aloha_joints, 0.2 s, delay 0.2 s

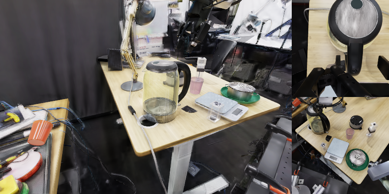R joints -12 -2 9 -130 29 130 87, 540 37 278, 13 35 -93, 94 -34 0, 66. Camera 216 525 388, 65 -58 -49, -67 -74 -1
[-0.218, -0.043, 0.151, -2.261, 0.507, 2.267, 1.526, 0.74]

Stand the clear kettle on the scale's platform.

[-0.200, 0.052, 0.168, -2.295, 0.553, 2.393, 1.476, 0.75]
